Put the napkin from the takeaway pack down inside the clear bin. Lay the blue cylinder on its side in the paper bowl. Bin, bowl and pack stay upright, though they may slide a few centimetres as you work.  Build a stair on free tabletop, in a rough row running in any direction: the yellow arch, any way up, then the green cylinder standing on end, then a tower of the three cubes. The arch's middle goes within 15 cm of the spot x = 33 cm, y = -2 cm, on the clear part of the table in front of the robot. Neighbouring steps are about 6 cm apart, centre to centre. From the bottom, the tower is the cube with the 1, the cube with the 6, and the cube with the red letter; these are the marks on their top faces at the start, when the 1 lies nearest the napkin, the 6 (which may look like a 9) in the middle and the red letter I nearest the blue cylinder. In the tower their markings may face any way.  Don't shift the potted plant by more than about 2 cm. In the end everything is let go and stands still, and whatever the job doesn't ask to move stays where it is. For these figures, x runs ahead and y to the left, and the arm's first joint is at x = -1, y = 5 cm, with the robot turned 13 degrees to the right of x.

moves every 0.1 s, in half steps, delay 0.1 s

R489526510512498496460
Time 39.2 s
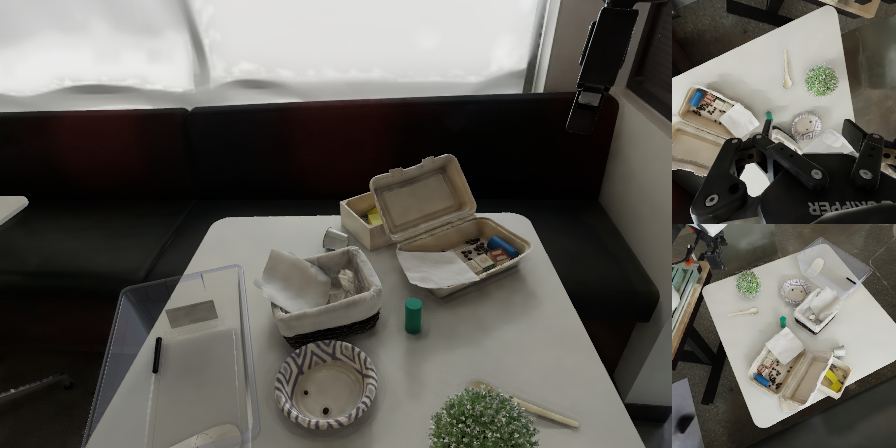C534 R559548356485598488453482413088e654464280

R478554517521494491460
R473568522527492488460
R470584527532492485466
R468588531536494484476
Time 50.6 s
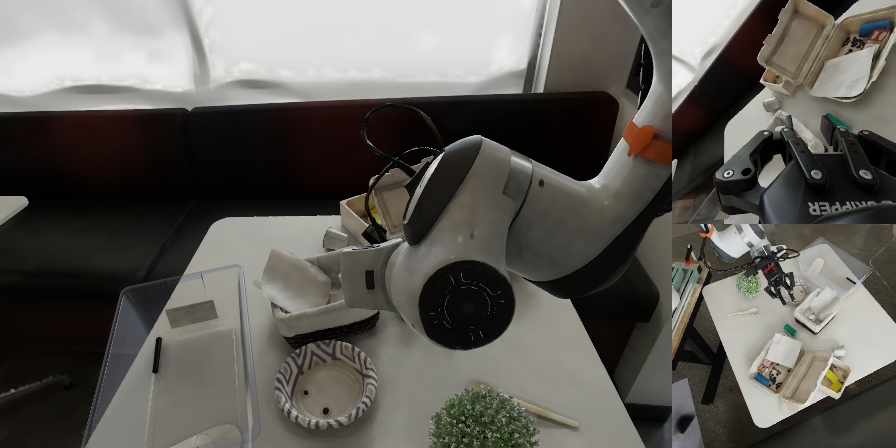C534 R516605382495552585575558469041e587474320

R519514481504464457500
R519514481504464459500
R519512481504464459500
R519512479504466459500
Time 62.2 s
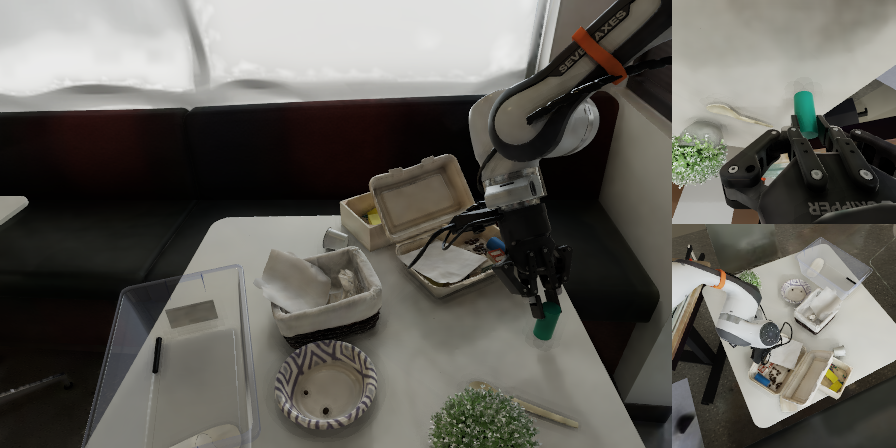C534 R574631372517579441595503531028e630492362

R504504497499502492490
R502504498499502494490
hold
hold
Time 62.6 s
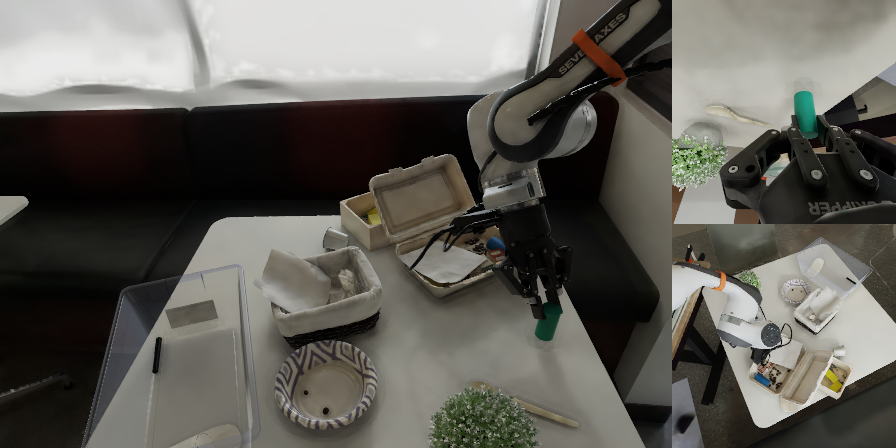C534 R575632371519578440595500530028e631494362

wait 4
R500506500
R500512500
R500514500
R500518500e514522514
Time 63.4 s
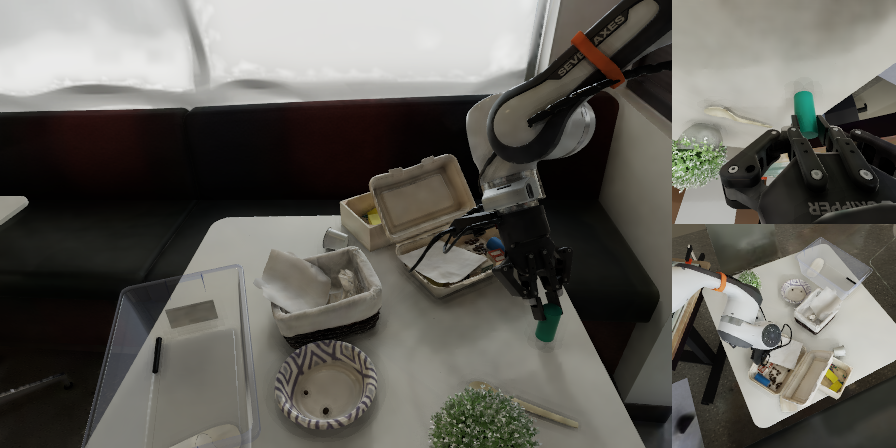C534 R575632371519578440595500530028e631494363

R498520502e517526516
R498518500
R496514499
R498510498
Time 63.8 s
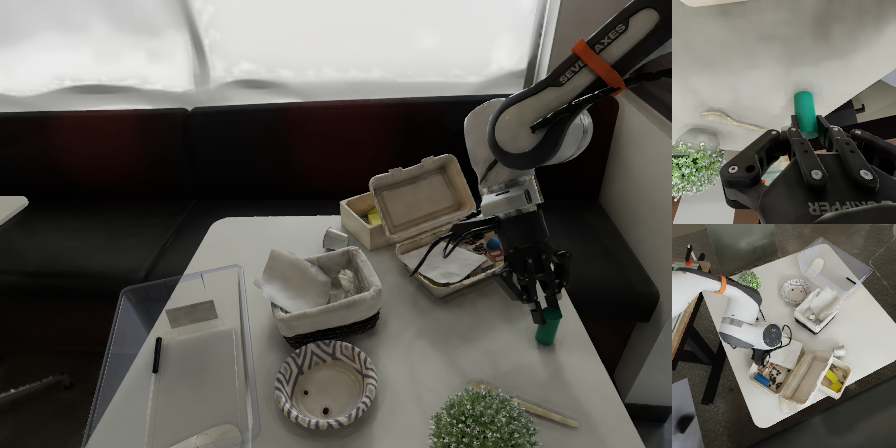C534 R575635371520578440595499531028e632497365

R498506500e522520511
R498506500e520518509
R498506500
R498506500
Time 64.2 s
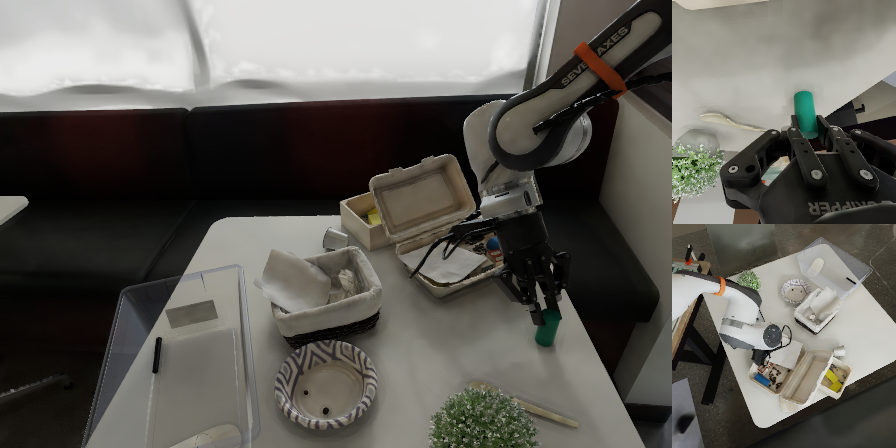C534 R575635371520578440595499531028e633498365

R498506498
R498506498
R498506498
R498506498
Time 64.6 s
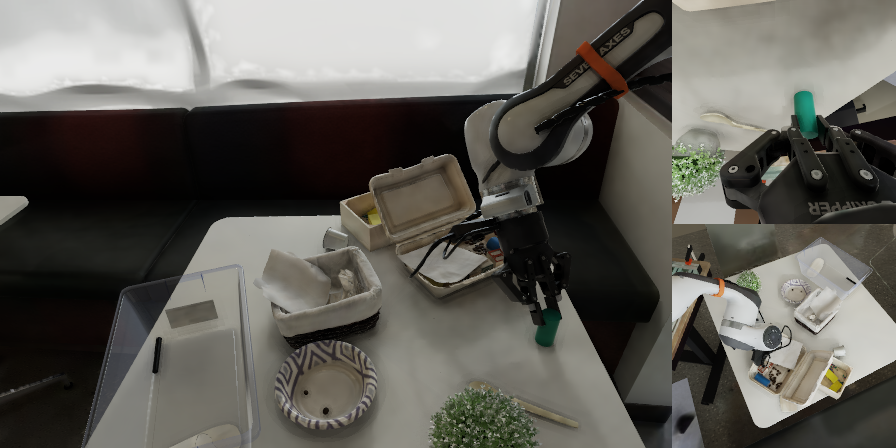C534 R575635371520578440595499531028e634499366

R498506498
R496506499
R496506499
R496506499
R496506499500500500522
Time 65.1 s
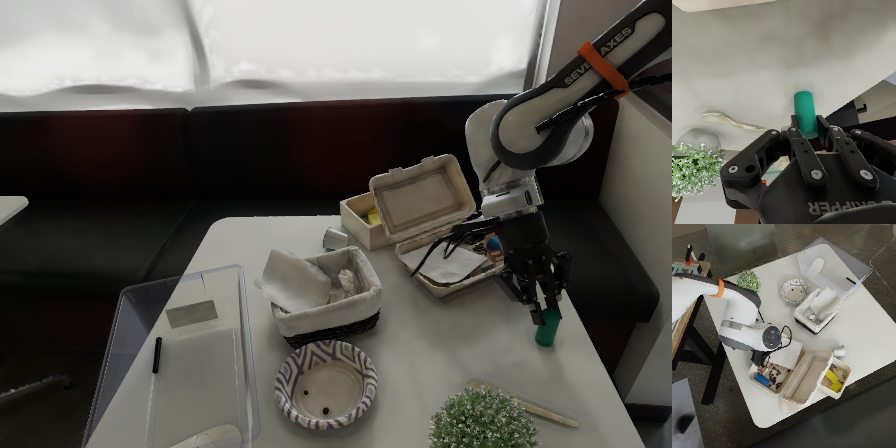C534 R575635371520578440595500530028e635499366

R496504499500500500522
R496504499500500500522
R498502498500500500514
R493476519500500500505e510500499
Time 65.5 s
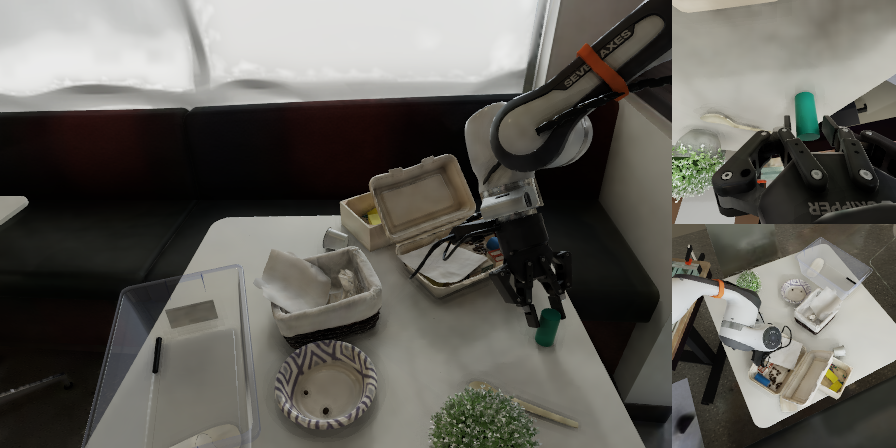C534 R575636371519577439595500530050e635500366

R488452538e509492495
R484438555508510499500
R485434563512520496500
R490444556517530493500
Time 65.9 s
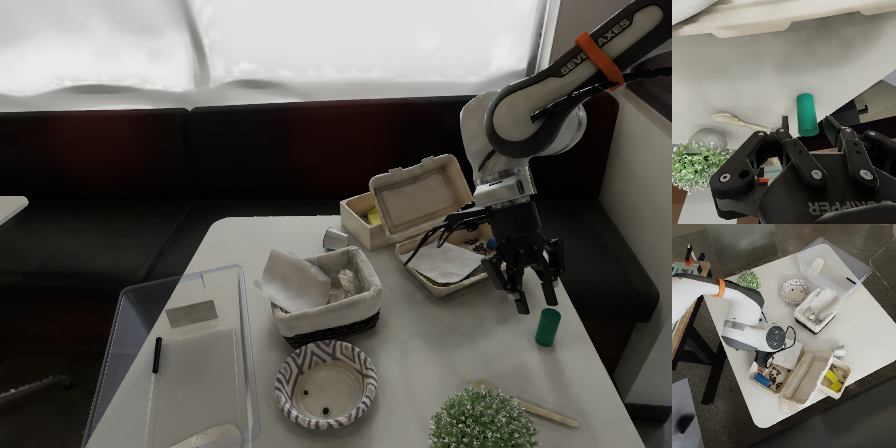C534 R571631378517580442596499527050e636499366

R495450545521538491500
R494456539523542491500
R489458536525546492500
R490460530527546492500
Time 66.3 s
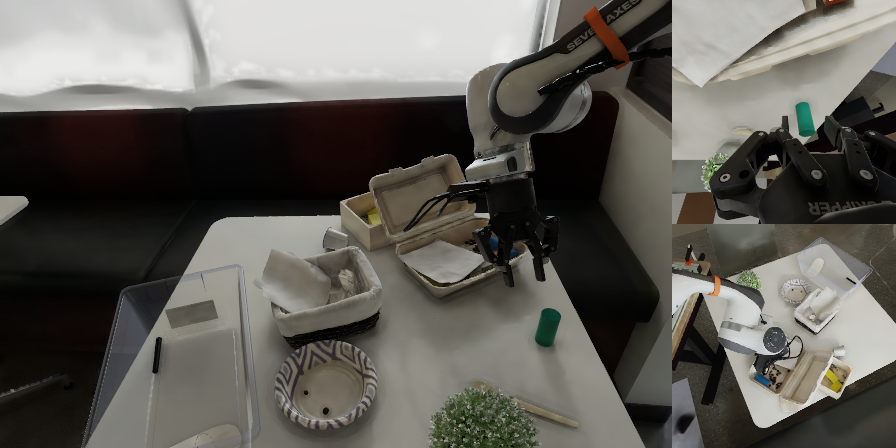C534 R569626388509585448600493507050e638496363

R494460527529548492500
R496462525529548490500
R498462525529548490500
R498466529529548490500
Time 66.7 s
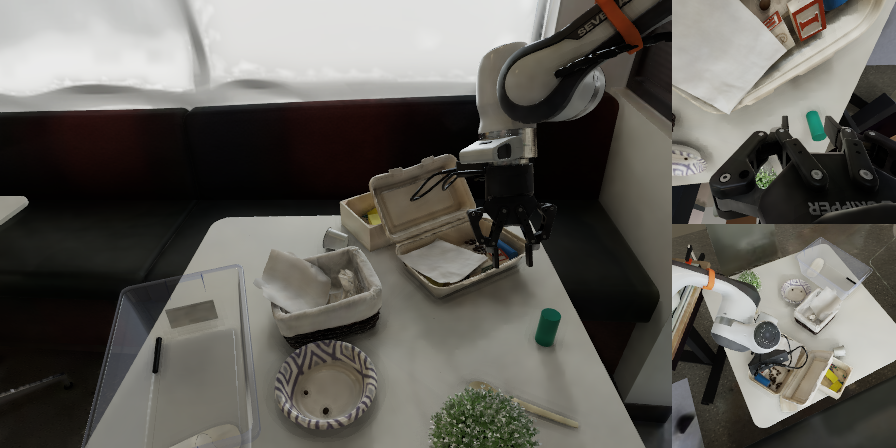C534 R566623394502591459598491483050e638490359

R499468533529548490500
R498482543529548490500
R498494553529548490500
R494510566528548488500
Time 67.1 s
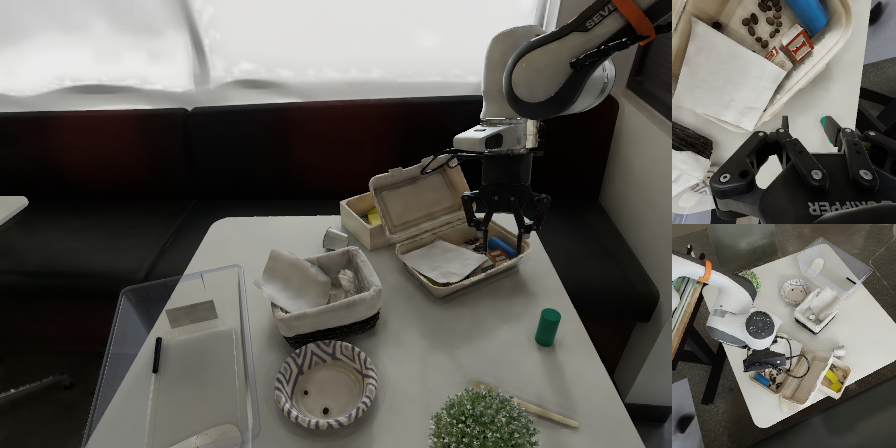C534 R563621402497596472591491459050e635486356

R489520574530548487500
R492514558525532488500
R491512562523530491500
R491508564523528491500
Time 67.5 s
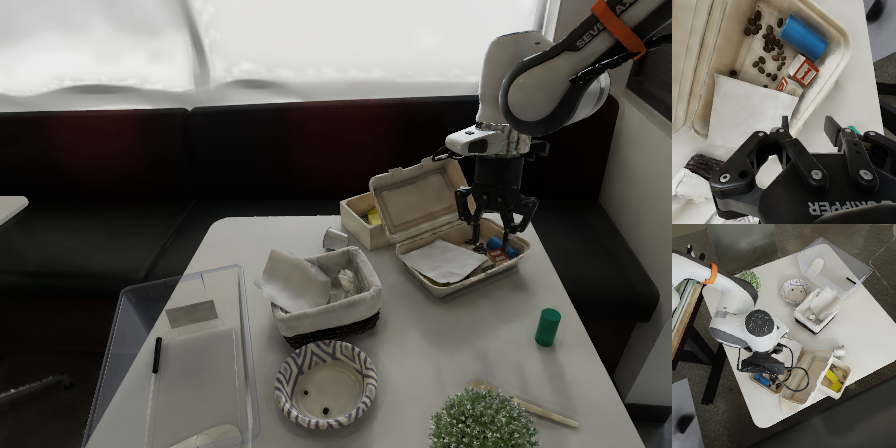C534 R561625410496598482580492441050e630487357

R492510566523528491500e451500499
R494506552517520493500
R492506544516516496500
R492504542514516496500
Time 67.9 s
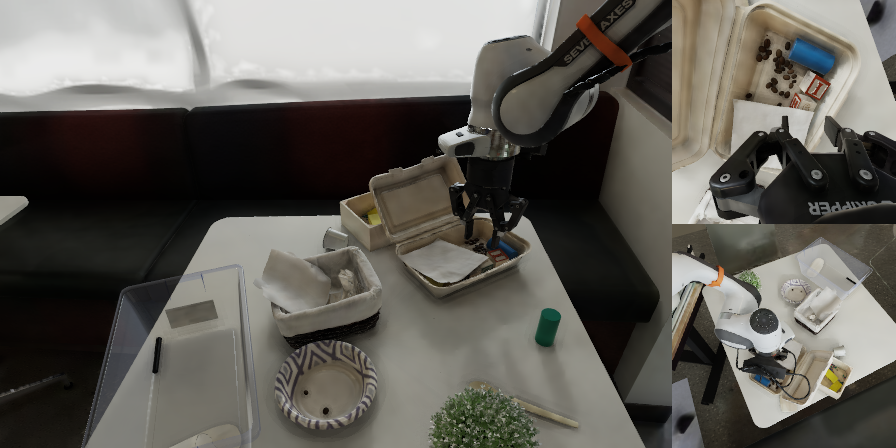C534 R559627416498600490573495431050e626487358

R494506541514514496500
R496506539512514496500
R495504535512512498500
R495504533512510498500
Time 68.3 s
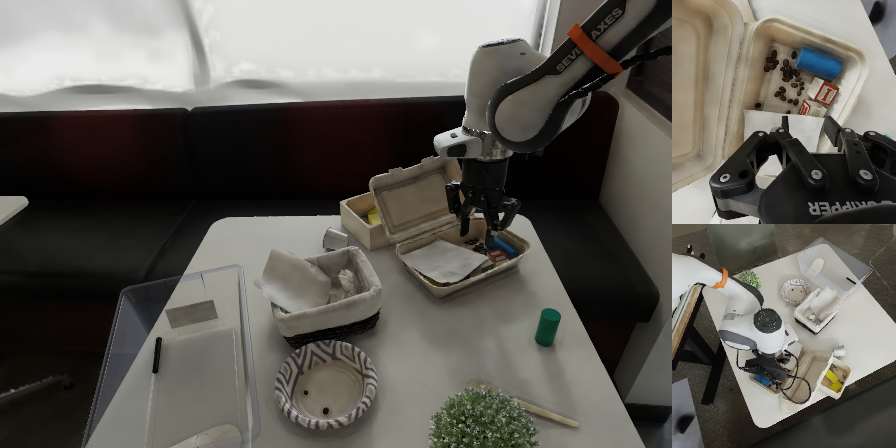C534 R559629420499600494568496426050e623489359

R495502533512510498500
R495502531512510496500
R496498527510508499500
R497496523508504499500
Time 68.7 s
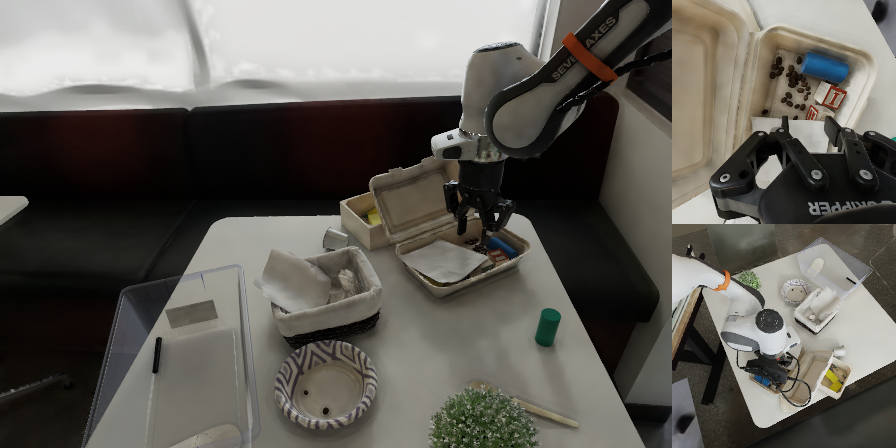C534 R558630422500600497565498424050e622490359

R499494518506502499500
R500494516
R502494514
R502494514
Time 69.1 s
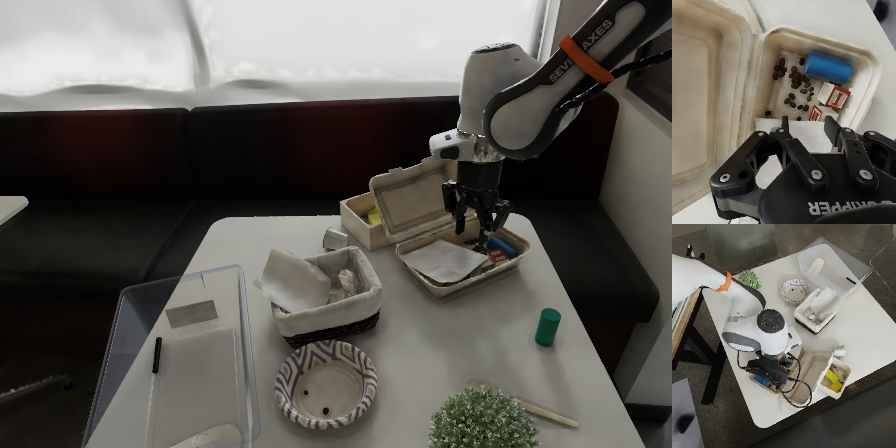C534 R557630423500600498564498423050e621490360

R502492512
R501492508
R503492504
R504494499
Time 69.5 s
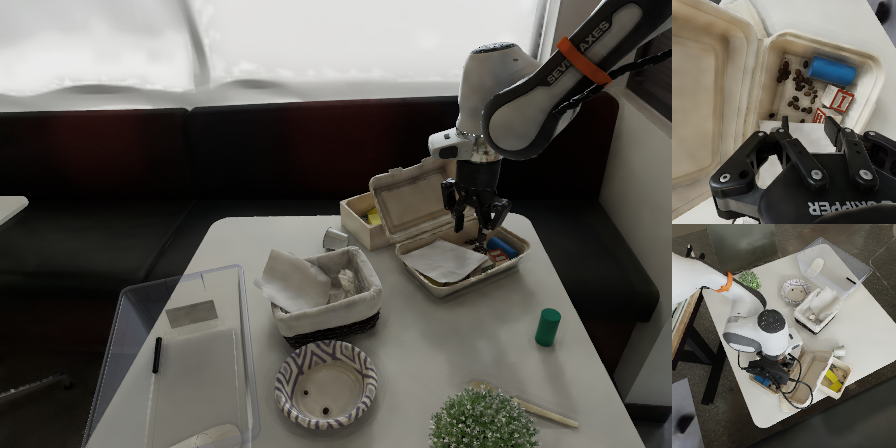C534 R557630425500600499564500423050e620490360

R504494497
R506494497
R504494497
R503496495
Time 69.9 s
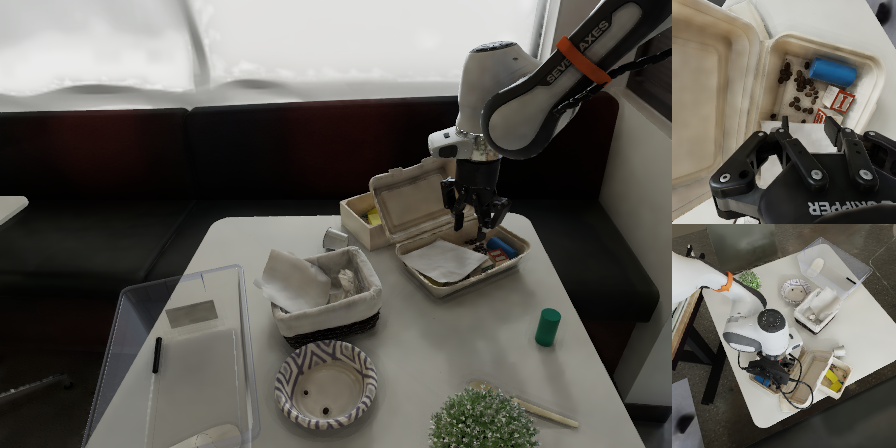C534 R557629426500600500563500423050e620490359

R503498493
R503500491
R503502491
R503502493
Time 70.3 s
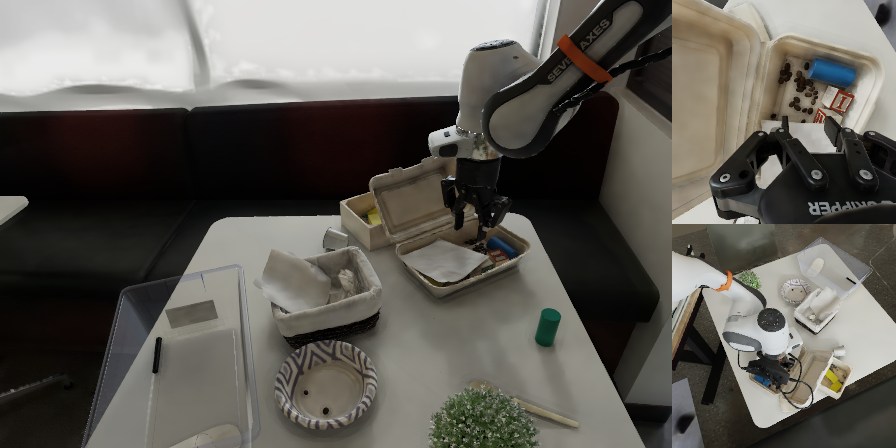C534 R557629425500600500564500423050e620490359

hold
hold
hold
hold
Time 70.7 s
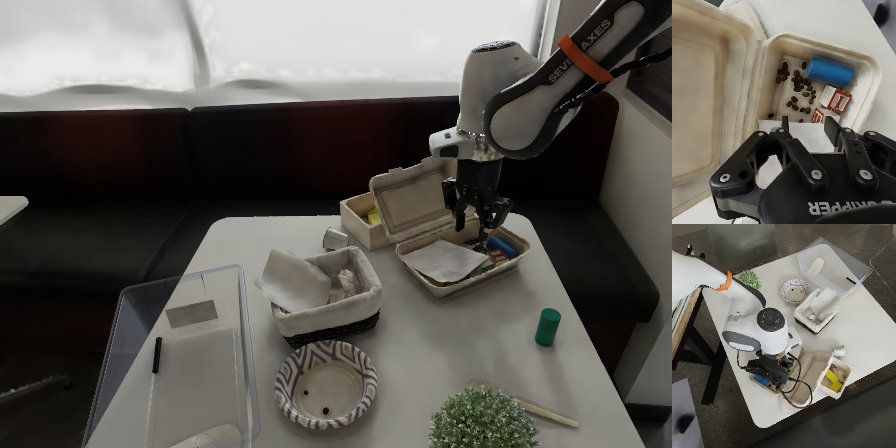C534 R558629425500600500564500423050e620489359

hold
R507504503500500500464
R513510504500500500464
R511528504500500500468
R507544503500500502478
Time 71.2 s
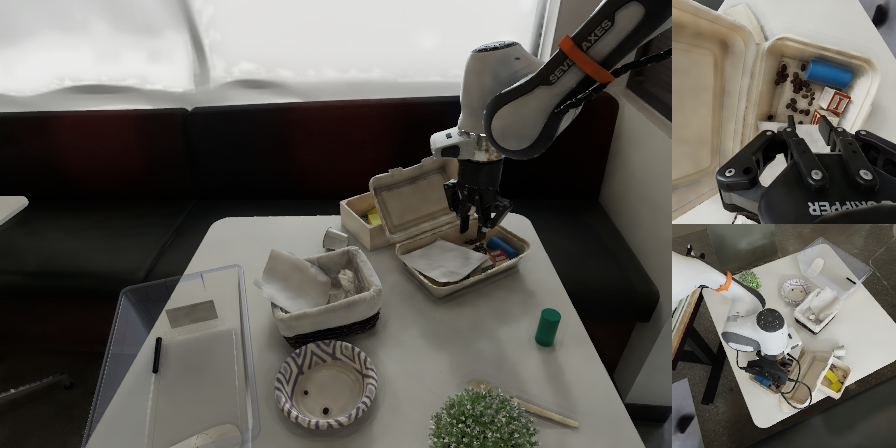C534 R559630425501600500563499423026e620490359

R498560502500500502488
R492570501
R488560502
R485544506
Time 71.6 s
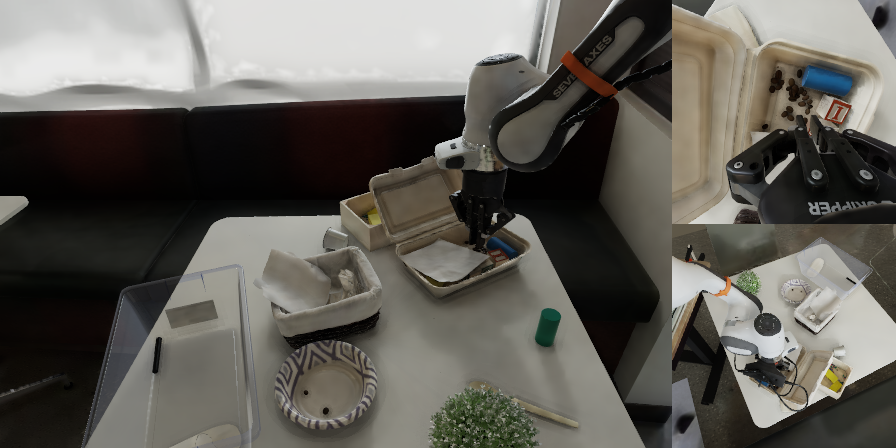C534 R561636424502600500563499422014e620492361

R485528510
R477516509
R468514505
R464514501
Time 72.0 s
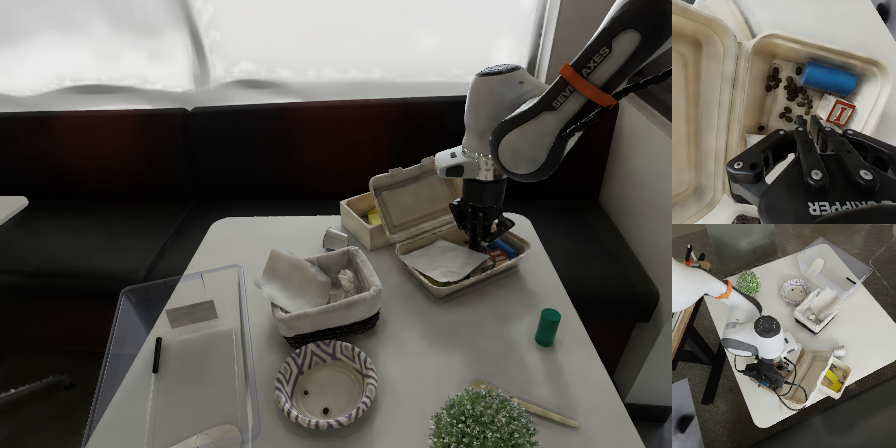C534 R561638423501600500563499422014e619493362

R461514498
R465514499
R470514500
R472514502
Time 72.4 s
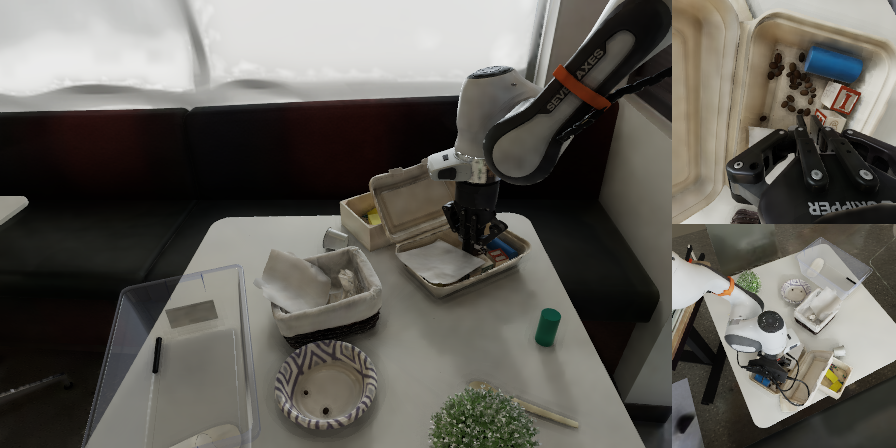C534 R556638421501600500563499423014e617493361

R474514502
R476514504
R481514505
R483514509
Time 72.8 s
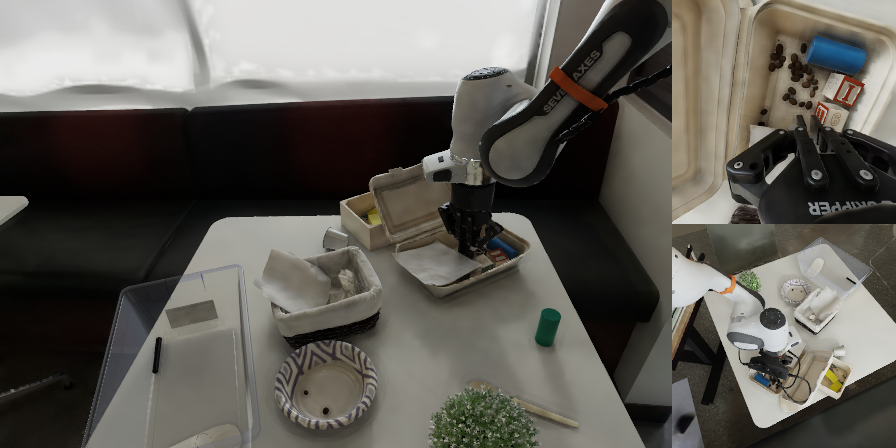C534 R554638420501600500563499422014e616493361

R487514510
R487514510
R487514510
R487514510
R487514510
R489512508
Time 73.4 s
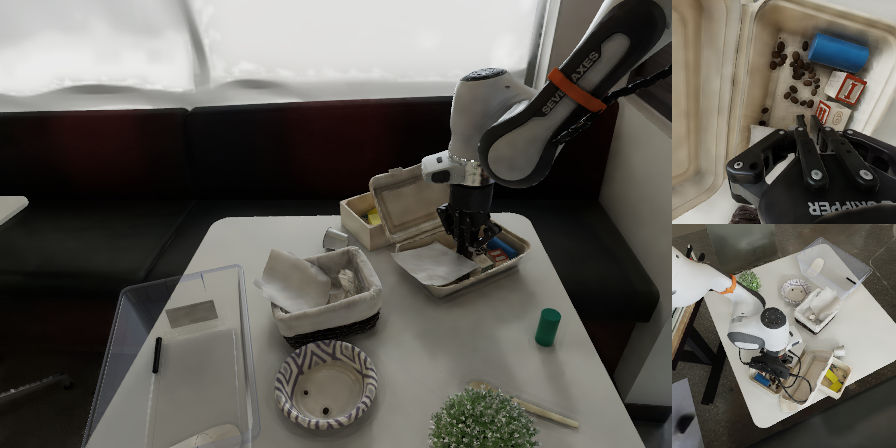C534 R554639420501600500563500423014e616494362

R493508505
R494504503
hold
hold
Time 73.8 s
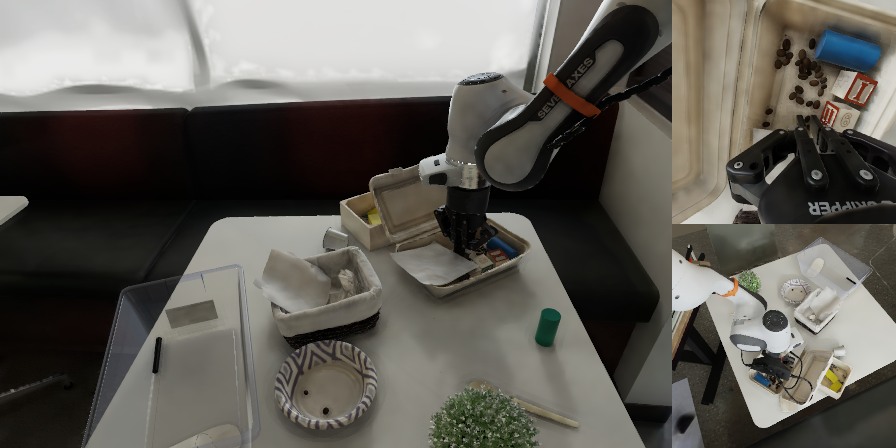C534 R553640421500600500563500422014e616496363

R502496498
R502496498
R502496498
R502496498
R502496498
R502496498
R502496498
R504496497
R504496497
R504496497
R504496497
R504496497
R504496497
R504498497
R503498495
R503500495
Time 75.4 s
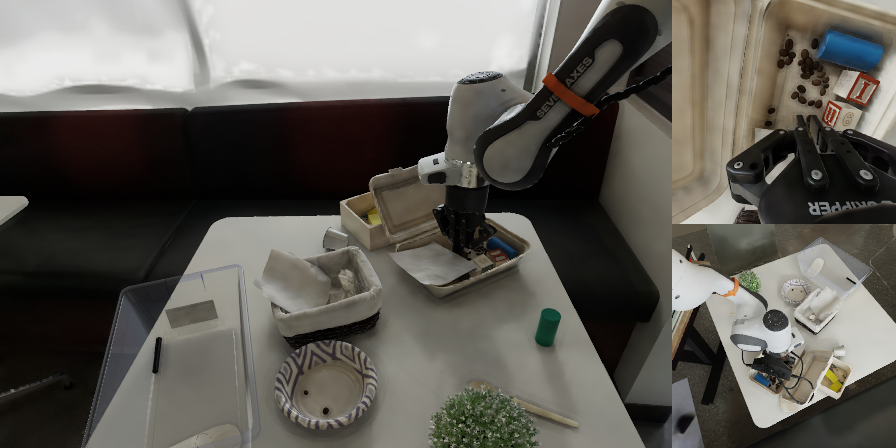C534 R552640422500600500563500423014e615495363

R503500495
R503500495
hold
hold
hold
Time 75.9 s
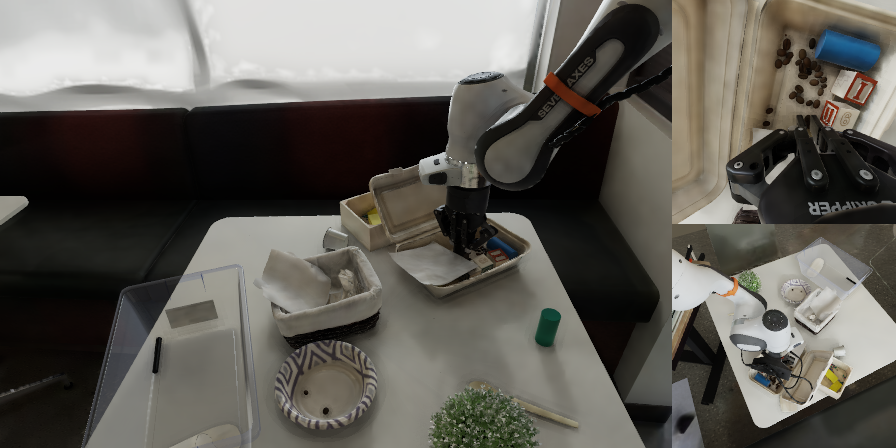C534 R553640421500600500563500423014e616495363

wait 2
R491500495
R480500489
R473500482
R468502478
R475502483
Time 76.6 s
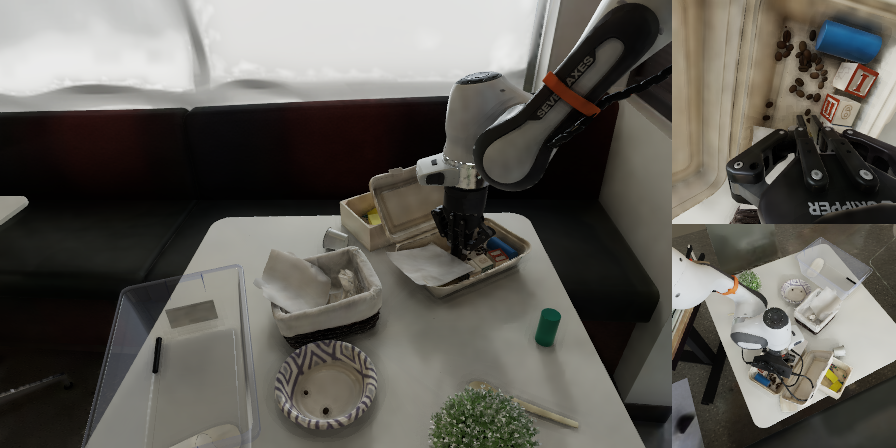C534 R550639419500600499563500422014e615495362

R485502492
R499476504
R512450512
R512406510
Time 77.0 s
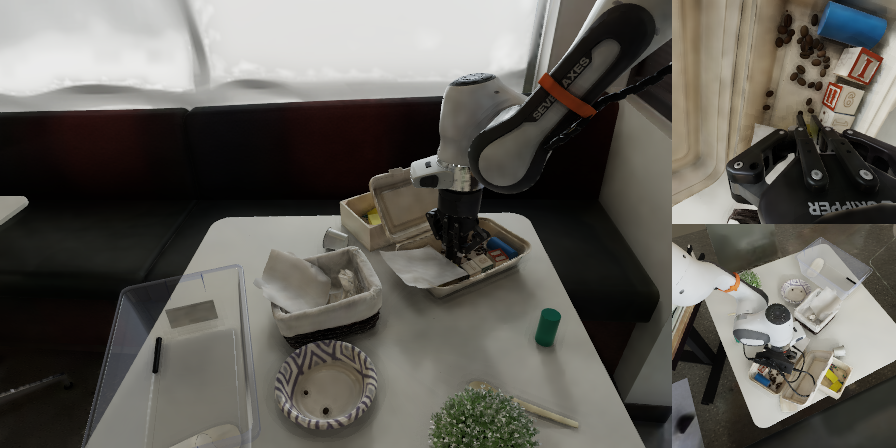C534 R548638418500600500563500422014e615493361

R511372506
R508394499
R507432493
R506472487
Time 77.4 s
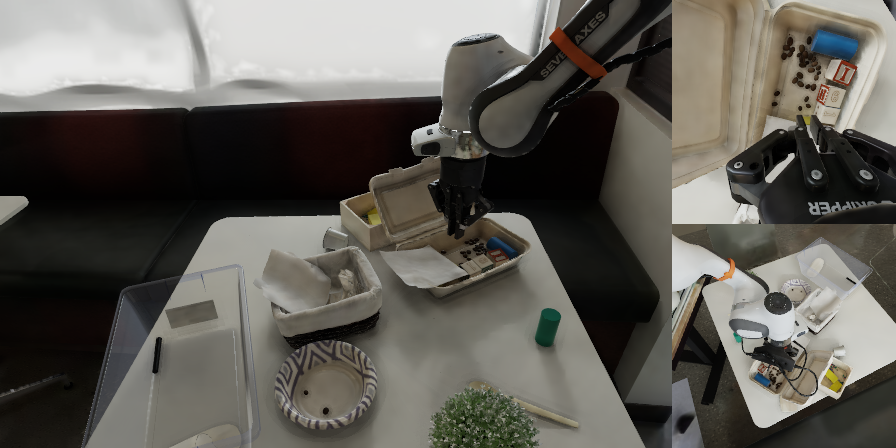C534 R549623421501600502562501422014e617487357

R502498486494496503500
R499506490494496503500
R497504494495496505500
R494502501497496505500
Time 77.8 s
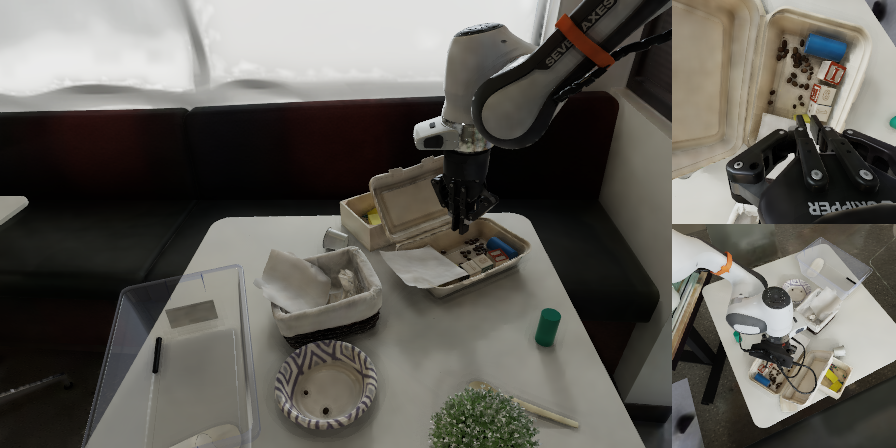C534 R550621419501600501563500422014e618484354

R494502503
R494502503
R494502503
R495502505
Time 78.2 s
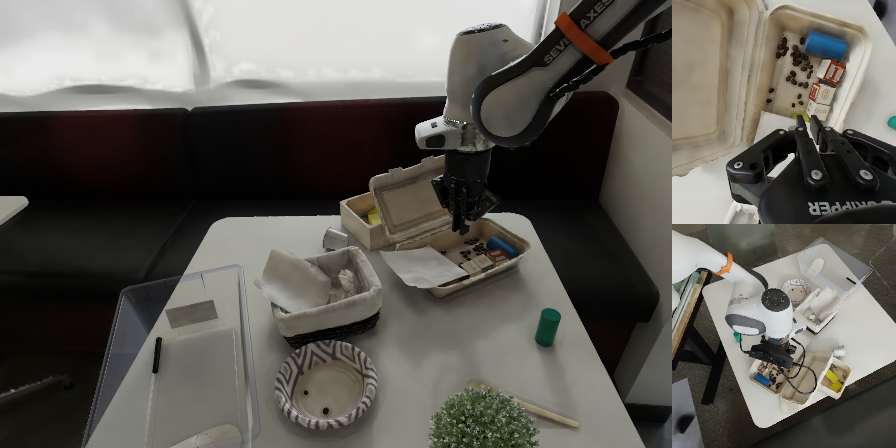C534 R550621418501600500564499423014e618484354

R495502505
R495502505
R495502505
R496502503
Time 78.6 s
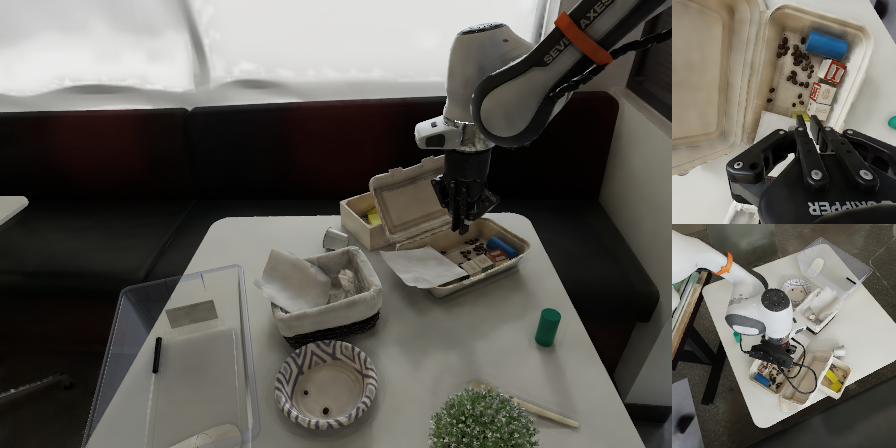C534 R550621419500600500564500423014e618484354

R496502503
R498502502
hold
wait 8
R495496491513508504526
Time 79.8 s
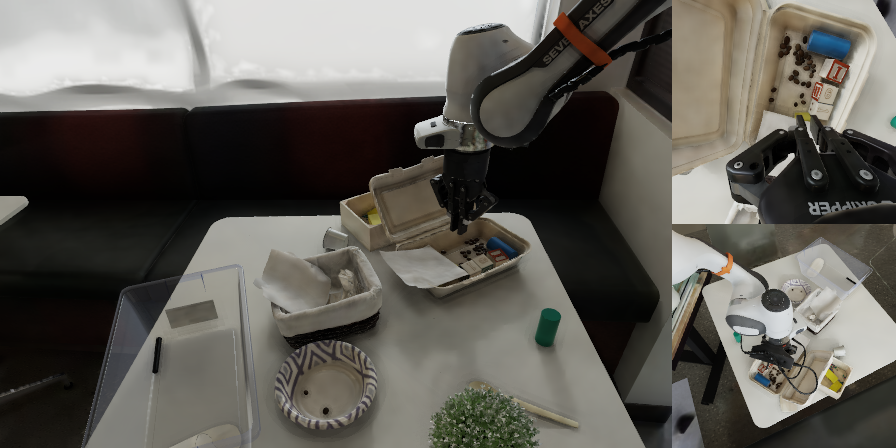C534 R550622419500600500564500423014e618485354

R489492483526514510526
R488490472536520513522
R496484458542524512513
R500476449544526512500
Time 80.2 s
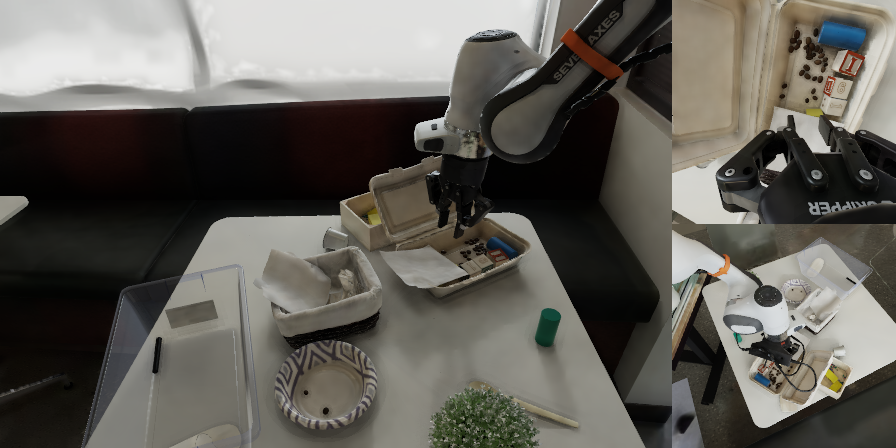C534 R545623419492599514557516420040e614483352

R503468451544526512500
R506466457534520509500
R504464461528518510500
R505466467522516511500
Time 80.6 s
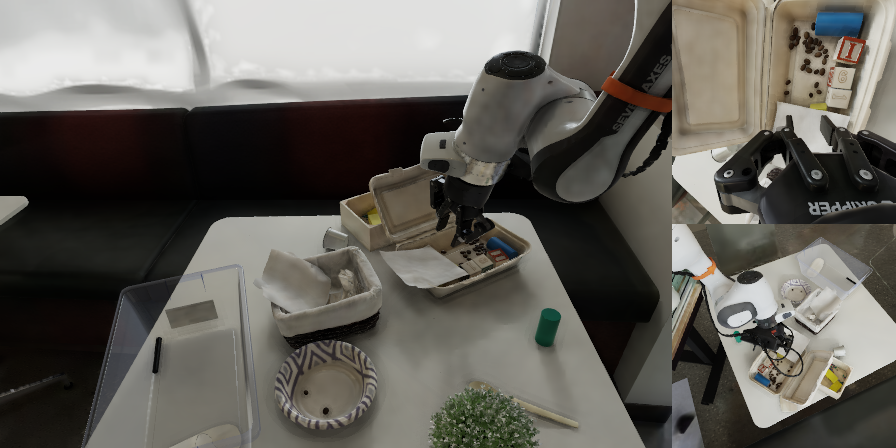C534 R544622415489594531549533419040e606479345

R503472469522516511500
R506476471522516511500
R502478471524518511500
R495476481522516513500
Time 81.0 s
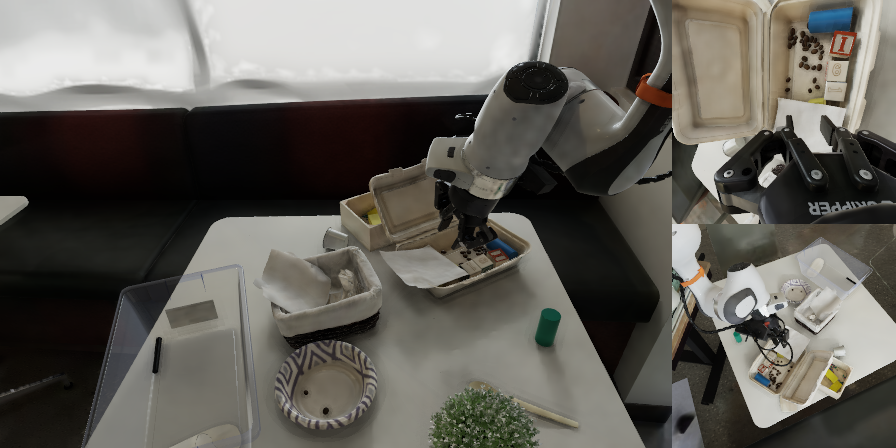C534 R544620411487590542543543421040e600477340

R492474485530520514500
R490470485539524516500
R485466480545526519500
R483464468548526523500
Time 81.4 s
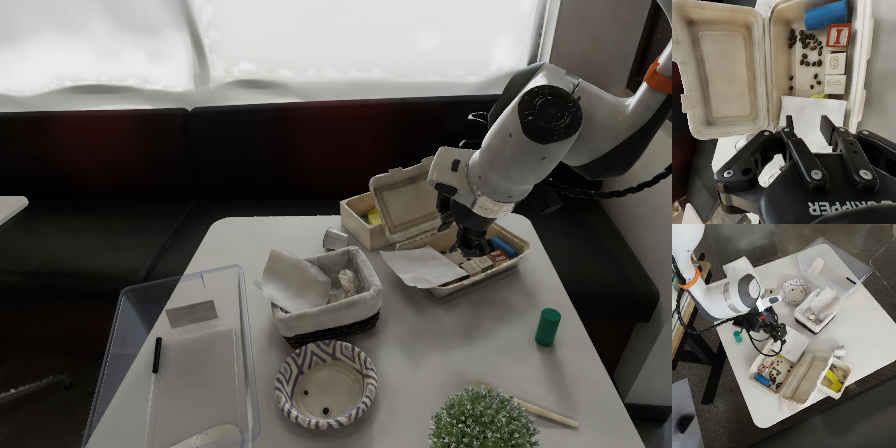C534 R541619409486581557532558425040e598476336

R488462463550524523500
R486466449550524523500
R481472438550524525500
R473488425539516520500
